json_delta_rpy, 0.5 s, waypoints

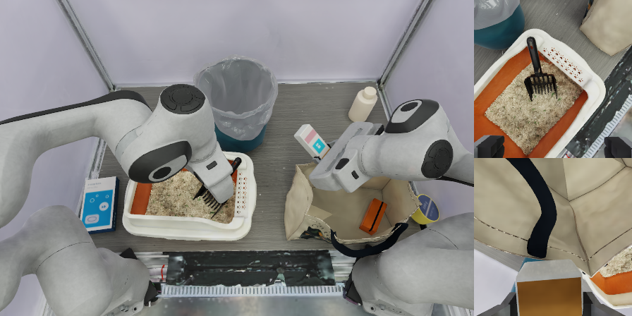R 270 -193 295, 50 47 -73, -75 66 -8, 34. L 200 111 320, 2 1 -100, -80 -60 -2, 78. Camera -123 15 956, 50 2 -86, -1 -100 -3

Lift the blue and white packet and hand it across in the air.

{"right": {"position": {"x": 45.2, "y": 84.3, "z": 14.2}, "rotation": {"roll": 10.7, "pitch": 5.6, "yaw": -25.2}, "grip": 0.40}, "left": {"position": {"x": 32.8, "y": 36.6, "z": -7.9}, "rotation": {"roll": 3.3, "pitch": 1.6, "yaw": 8.0}, "grip": 0.85}}
